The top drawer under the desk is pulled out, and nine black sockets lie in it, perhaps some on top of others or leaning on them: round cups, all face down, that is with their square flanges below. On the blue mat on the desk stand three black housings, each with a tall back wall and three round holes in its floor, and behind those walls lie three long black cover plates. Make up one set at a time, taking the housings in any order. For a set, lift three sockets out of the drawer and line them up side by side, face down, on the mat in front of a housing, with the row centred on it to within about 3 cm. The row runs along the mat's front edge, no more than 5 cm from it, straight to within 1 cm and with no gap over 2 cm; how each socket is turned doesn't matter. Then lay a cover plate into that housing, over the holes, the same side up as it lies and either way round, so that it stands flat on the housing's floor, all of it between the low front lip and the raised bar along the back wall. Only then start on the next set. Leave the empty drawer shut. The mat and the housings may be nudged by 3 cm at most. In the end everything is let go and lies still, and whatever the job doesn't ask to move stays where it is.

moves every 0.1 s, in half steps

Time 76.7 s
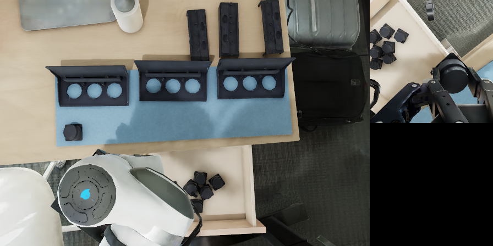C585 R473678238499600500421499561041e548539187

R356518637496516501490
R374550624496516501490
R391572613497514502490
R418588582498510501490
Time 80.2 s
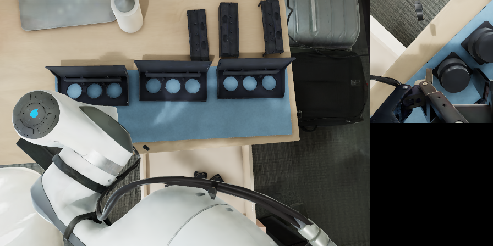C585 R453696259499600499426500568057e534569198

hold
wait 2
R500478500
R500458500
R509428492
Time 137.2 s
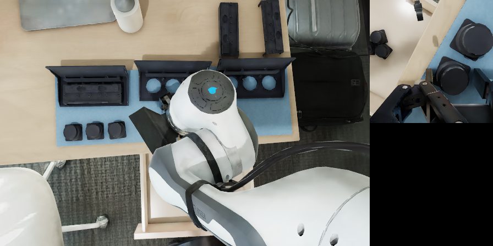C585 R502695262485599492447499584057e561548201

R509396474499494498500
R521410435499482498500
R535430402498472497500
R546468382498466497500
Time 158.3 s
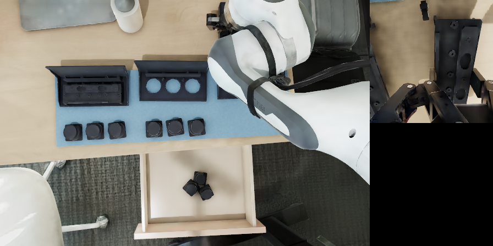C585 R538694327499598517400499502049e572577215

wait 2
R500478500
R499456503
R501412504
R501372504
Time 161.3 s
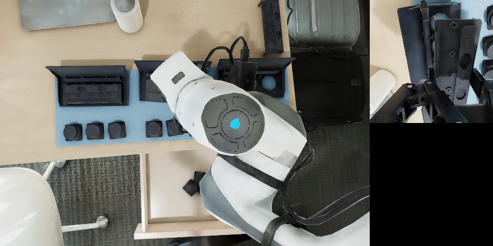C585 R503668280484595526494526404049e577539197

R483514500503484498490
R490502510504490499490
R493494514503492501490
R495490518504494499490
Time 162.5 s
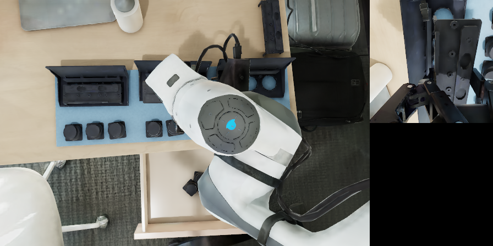C585 R502669281482595527500527404049e577540198

R499502498
hold
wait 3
R498520504
R496540512
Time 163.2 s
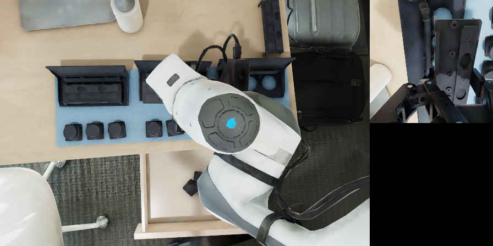C585 R502670281482595526499526404049e576541199

R495564521
R495580528
R491584530
R490580531
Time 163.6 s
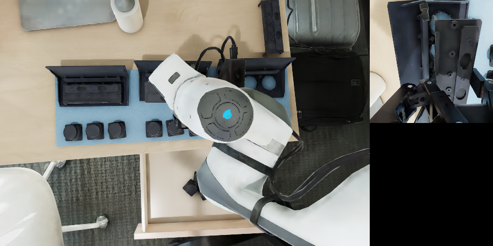C585 R502680283482595524500525403049e575548203

R490568528
R492556527506502498490
R493540522506502498490
R492528517506502498490
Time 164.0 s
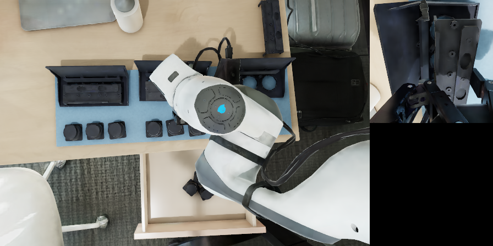C585 R502689286482595524500525403049e573554207

R493514512506502498490
R495506511504502499490
R497502507
R497502507
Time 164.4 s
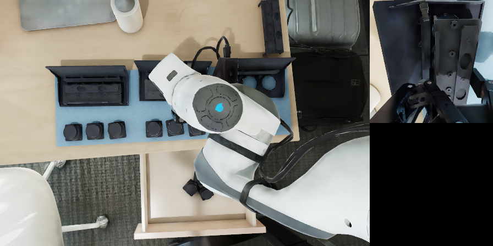C585 R501690287482595525500525403049e573556208

R498502504
R499504503
R498504501
hold
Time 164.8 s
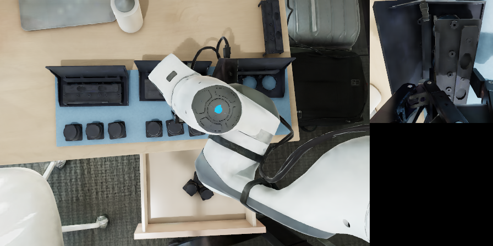C585 R501690287482595526500526404049e572556208

hold
hold
hold
hold
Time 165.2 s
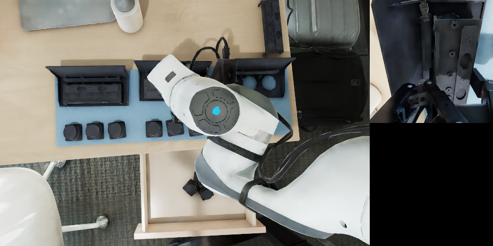C585 R501690287482595527499527404049e572556208

hold
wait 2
R500498500500500500514
R500498500500500500508
R500498500500500500508
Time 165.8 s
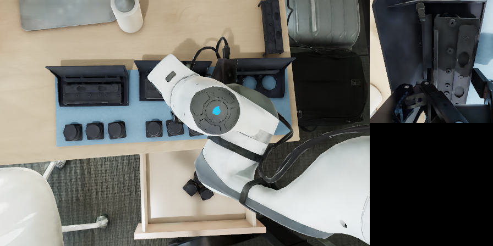C585 R501690287482595527499527404055e572556208

hold
hold
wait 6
R504480492
R508458487
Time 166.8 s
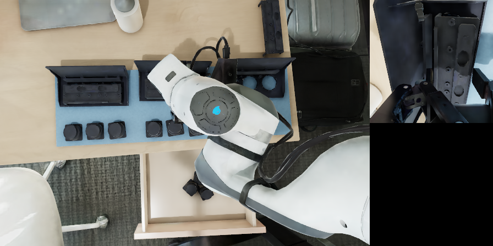C585 R501690288482595527499527404056e572555207

R516430470
R525406447497502499500
R539420404488514496500
R550444367477526494500
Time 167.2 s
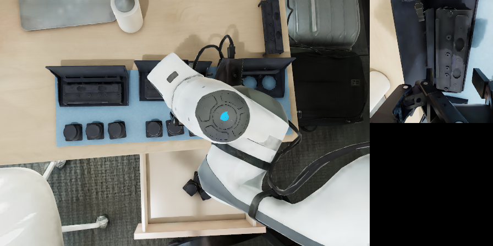C585 R501680284481594527496527404056e574548203

R560476324467538491500
R562496296461546488500
R570520286456550489500
R574536288453554488500
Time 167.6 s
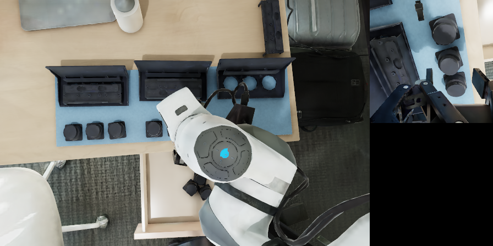C585 R507681258488599512476509403056e575538196

R578566309464556490500
R577592329474558494500
R572622357484558494500
R565642379488556496500
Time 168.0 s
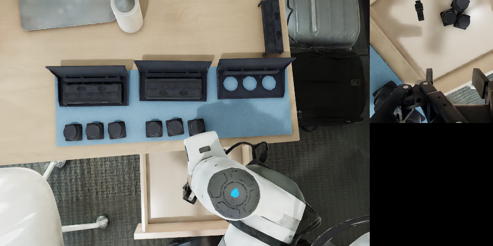C585 R518695234493600502449498414056e571538195

R553654396491554497500
R546664408491550497500
R539656423491544497500
R536646435493540497500
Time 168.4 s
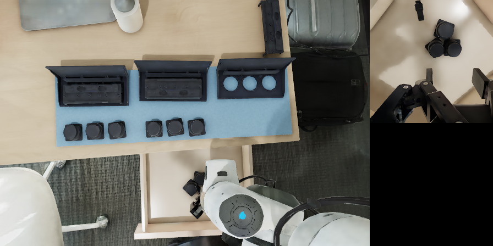C585 R526717220494600498428494431056e554551200

R527624455496532498500
R526608468498528497500
R520584479498522497500
R514562488499516498500
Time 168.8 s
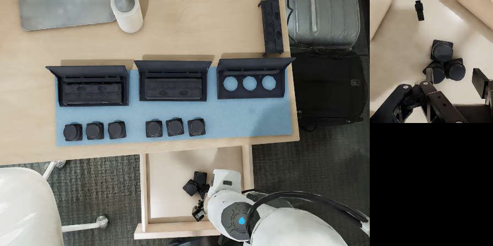C585 R529731213495600496420494441056e542564201

R509540496499510498500
R508522502502506499500
R505512504
R505508504
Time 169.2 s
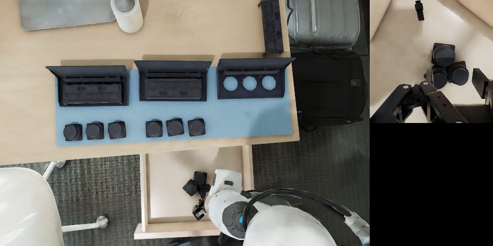C585 R530734213494600497418493443056e540568201

R504508499
R504508499
R506508498
R503506498
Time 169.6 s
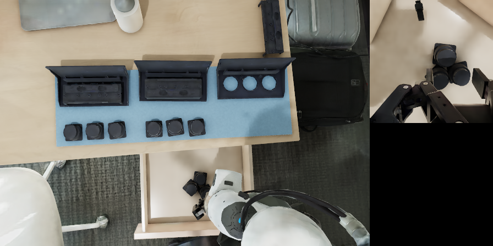C585 R530735213495600497417494444056e539569201

R502504499
hold
hold
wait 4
R499520498501506497500
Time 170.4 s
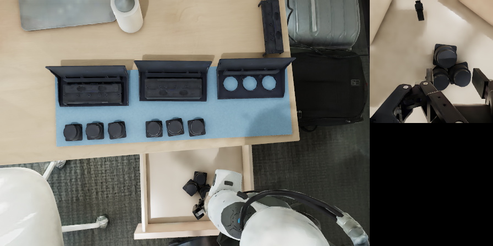C585 R530735213495600497417494444056e538570201

R497542495503512493500
R496568493504514492500
R492586488504514492500
R493588490503510493500
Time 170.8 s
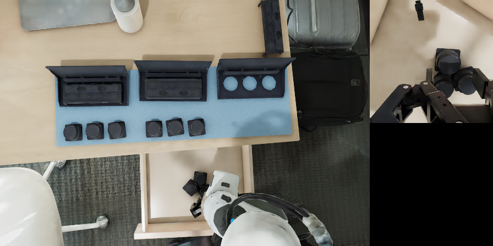C585 R530743212499600499414498449056e533576199

R495582496502508496500
R498566504
R500552507
R500534507
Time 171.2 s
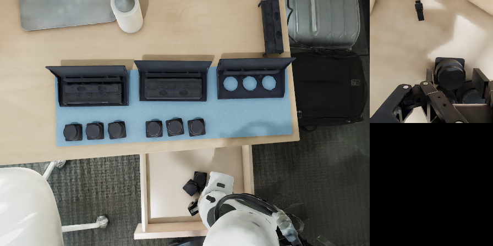C585 R530752211500600500413500450056e529586198

R499520503
R498510501
R498504501
hold
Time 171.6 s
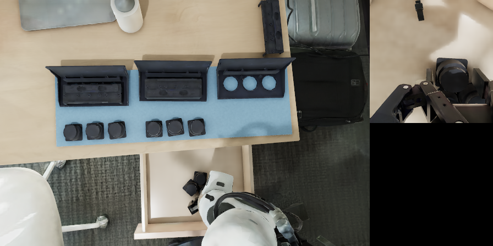C585 R530754212500600500413500450056e529588198

hold
hold
hold
hold
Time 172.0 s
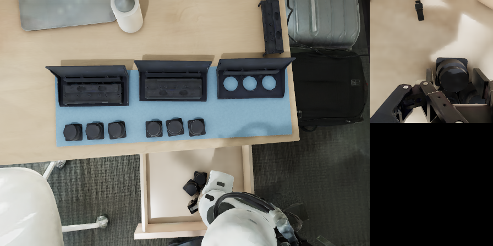C585 R530754212500600500413500452056e529588198

hold
hold
R499500498498500501460
R499500498498500501460
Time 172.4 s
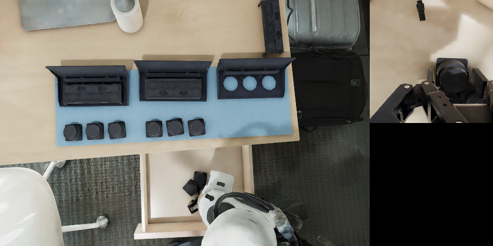C585 R530754212500600500412500452049e529588198

R499500498498500501460
R499500498498500501460
R499500498498500501460
R499500498498500501460
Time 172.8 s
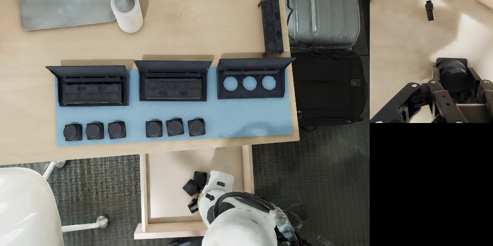C585 R530754212500600500412500452041e529588198

R499500498498500501460
hold
hold
hold
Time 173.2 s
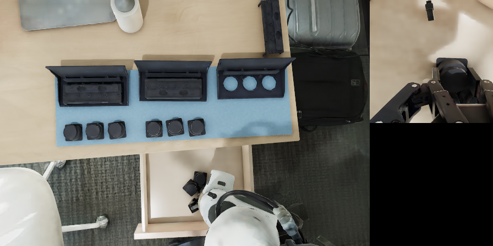C585 R530754212499600500412499452041e530588199

hold
R499480498
R499460498
R499414498
R503370498
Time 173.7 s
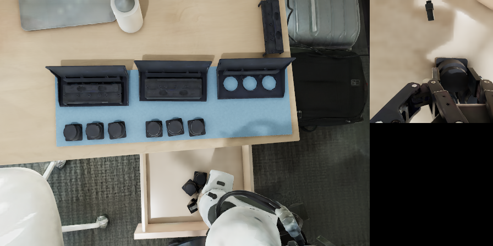C585 R528751212498600500413498451041e532584199

R511328517501506497490
R524302535499512496490
R533292560498518494490
R539292572497524495490
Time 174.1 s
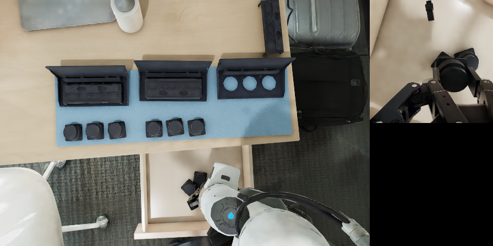C585 R528729220499600500410499456041e543562199

R544296579496526498490
R547302580496524498490
R547312577496524498490
R542324573496524498490
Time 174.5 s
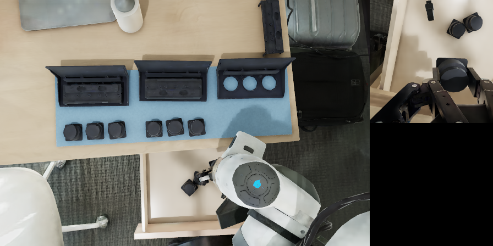C585 R533701238499600500404499471041e570540197

R533348574493524497490
R527370579491522497490
R521412585488518496490
R514446592486516497490
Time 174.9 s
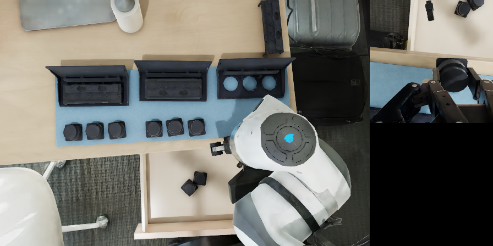C585 R540682253501600498401501484041e579531189

R507498578486512500490
R498538564487510502490
R489570537489504505490
R486586519491502504490
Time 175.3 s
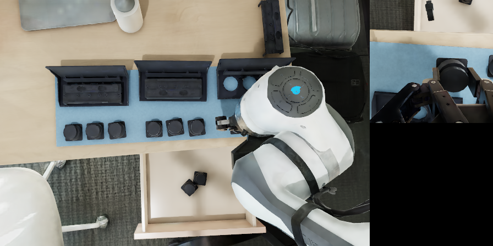C585 R542683263501600494401501490041e581536194

R486582505492498503490
R487572502
R485552503
R485536503
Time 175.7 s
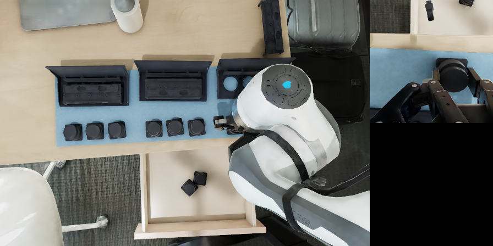C585 R542693263500600491400499490041e582543200

R486522505
R488512503
R489508502
R490508500
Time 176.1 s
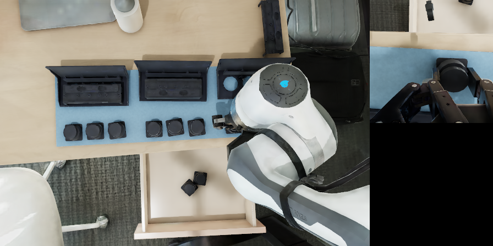C585 R541694264500600491401499490041e581544201

R492510498
R492508498
R493506497
R497504499
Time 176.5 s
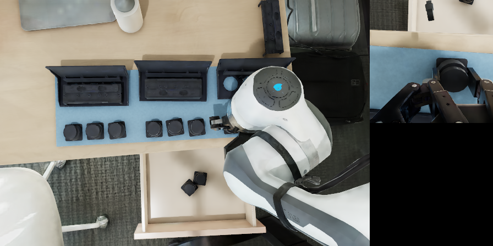C585 R540695264501600492401500488041e579544201

R500500500
hold
hold
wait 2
R499498498499502503516
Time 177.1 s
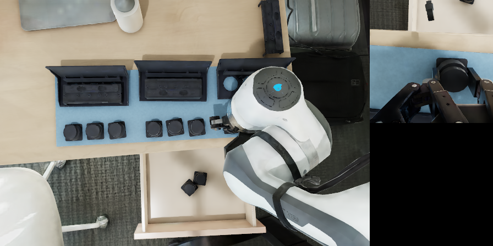C585 R540695264501600492401500488041e579544201

R499500498499502503517
R501500497500502500516
R501500497500500500510
hold
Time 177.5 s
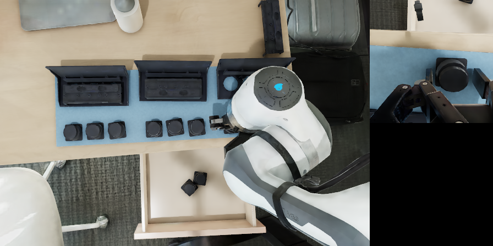C585 R540695264500600492401499489057e579544201

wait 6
R501480497
R501458497
R499428491
R498402482
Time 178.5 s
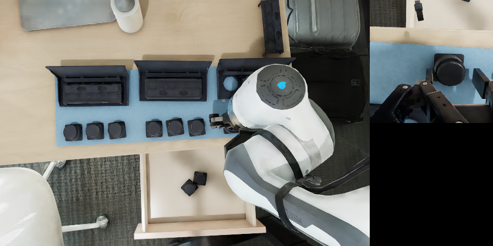C585 R539691265499600493401498489057e580542199

R494410451499504498500
R487426424499508496500
R475474384499514496500
R462514359502522496500
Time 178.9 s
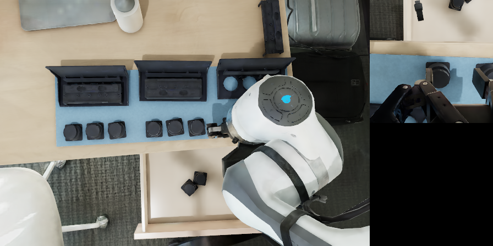C585 R536684256498600493400498492057e579535193

R453564356504528499500
R452598361506530498500
R456624382508530497500
R456644399508530497500
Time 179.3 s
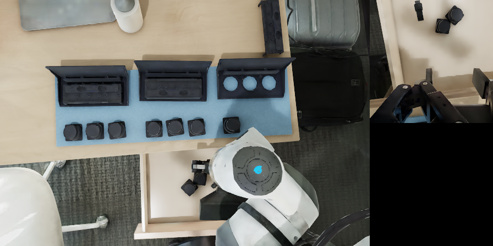C585 R528698235497600496400497506057e569537194

R456654414506528498500
R456660424506528498500
R461648435506524498500
R464638450506522498500
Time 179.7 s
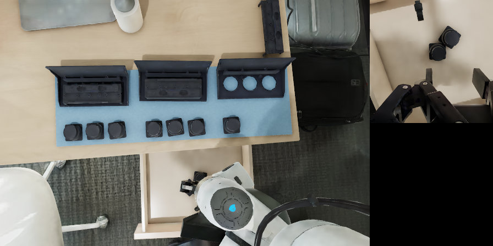C585 R522719220496600498402496519057e550551198

R468616466506518498500
R471598479506516498500
R479574490505512497500
R484556498505510497500
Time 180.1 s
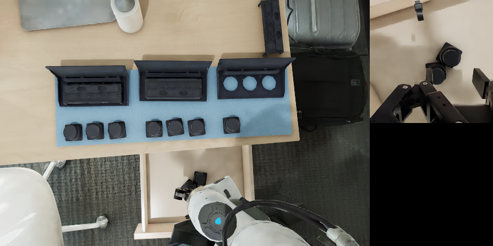C585 R519732214496600499403496525057e538564198

R488534508503508498500
R492520510503506498500
R495510513
R495506511
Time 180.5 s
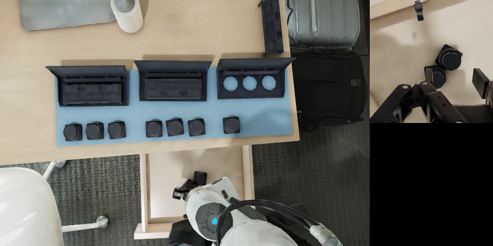C585 R518734214496600500404496526057e536567198

R496506508
R496506508
R496506505
R498506504
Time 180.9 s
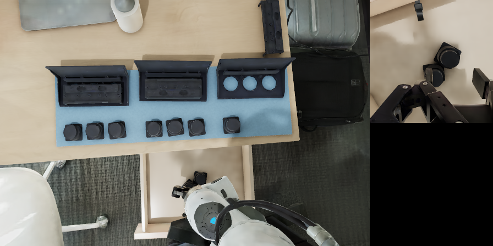C585 R518735215496600501404496527057e535567198

R500506500
hold
hold
hold
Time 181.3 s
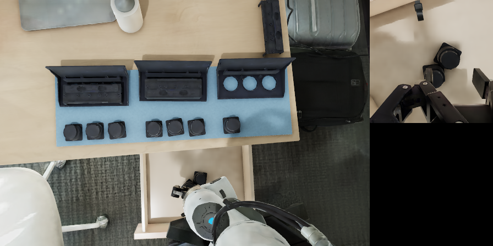C585 R518736215497600501404497528057e534568197

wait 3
R496518501498500497500
R489538502498500494500
R485564503497500492500
R481584501497500492500
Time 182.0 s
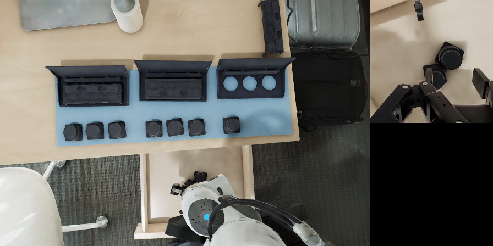C585 R518740216500600501404500528057e533572197

R483588497
R488584496
R491570497
R493556497
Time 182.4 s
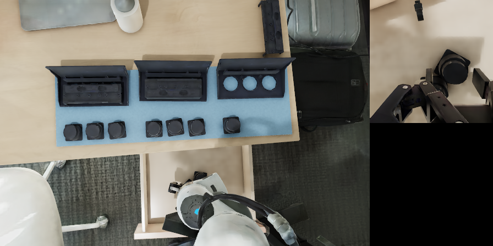C585 R517750216502600500404502527057e530582198

R493536500
R490520500
R490510500
R492504498
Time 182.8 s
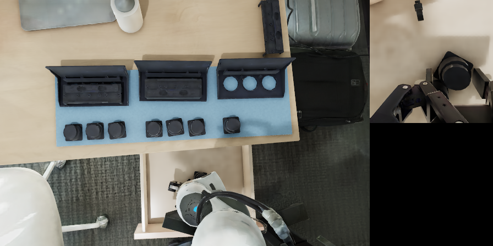C585 R517754216502600500404502527057e529585198

R492502496
R494502495
R494502495
R497502495
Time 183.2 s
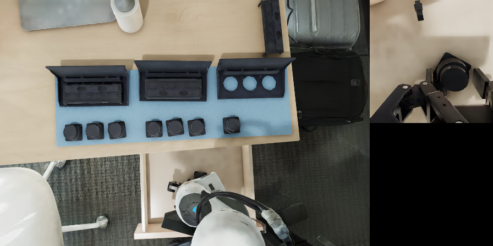C585 R516754216502600500404502527057e529585198

hold
hold
hold
hold
R501500502500500500460
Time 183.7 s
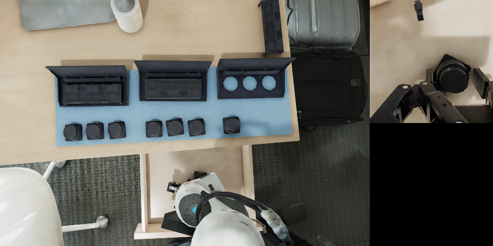C585 R516754215502600500404502527055e529586198

R501500502500500500460
R500500500500500500460
R500500500500500500460
R500500500500500500460
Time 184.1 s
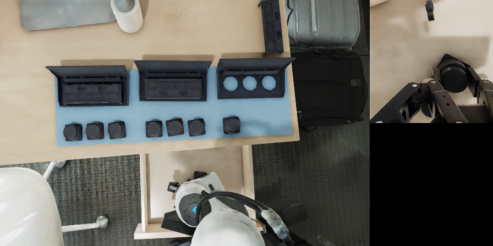C585 R516754216502600500404502528040e529586198

R500500500500500500460
R500500500500500500460
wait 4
R500478500
R500458500
R500410500
